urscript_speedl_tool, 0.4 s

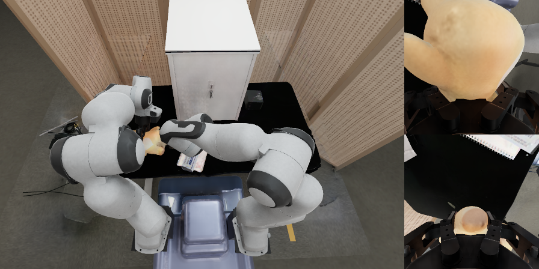R -157 915 512, -58 79 19, 4 26 -96, 50. L -283 913 493, -9 83 -56, -6 -56 -83, 85. Camera 1122, 2 86 51, 100 -2 0

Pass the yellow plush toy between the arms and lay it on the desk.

speedl(in_tool([0.000, 0.000, 0.000, 0.00, 0.00, 0.00]), a=5) # right
rq_move(224) # right
speedl(in_tool([0.000, 0.001, 0.008, 0.00, 0.00, 0.00]), a=5) # left
rq_move(12) # left
